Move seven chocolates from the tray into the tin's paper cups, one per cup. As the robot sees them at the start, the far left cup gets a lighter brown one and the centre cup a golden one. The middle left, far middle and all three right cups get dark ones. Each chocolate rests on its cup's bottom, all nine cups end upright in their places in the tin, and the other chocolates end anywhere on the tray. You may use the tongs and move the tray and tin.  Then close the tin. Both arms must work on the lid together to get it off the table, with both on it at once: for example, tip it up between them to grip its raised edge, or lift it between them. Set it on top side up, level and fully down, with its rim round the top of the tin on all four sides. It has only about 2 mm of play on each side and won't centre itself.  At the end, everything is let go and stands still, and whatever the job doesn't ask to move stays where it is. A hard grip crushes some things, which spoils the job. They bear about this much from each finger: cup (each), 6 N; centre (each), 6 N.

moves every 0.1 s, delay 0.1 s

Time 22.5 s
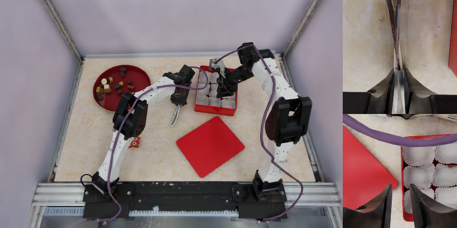C561 R540698388429571503517512598026 L501736398512594532594500466013

L501498501501500499495
L501499501501500499495
R500502500 L500489500500500500490
R500504501 L498478498
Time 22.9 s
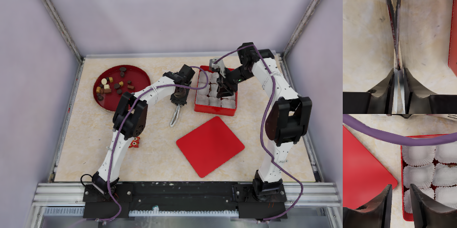C561 R540698388430571503517512598026 L501735398512594532594500466012

R500505502502501500500 L498463497
R499503505503501500500 L498453498
R499501506504501500500 L498454497
R499498507505501499500 L493452495501499500490
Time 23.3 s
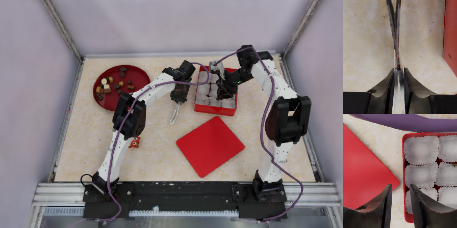C561 R541701387430571502517514598026 L501727398512594532594500466012

R499500506505501499500 L486454491500498500490
R500499504504501499500 L484465490
R500499504504502499500 L478473493502495499490
R500499504504502499500 L471482497505491497490
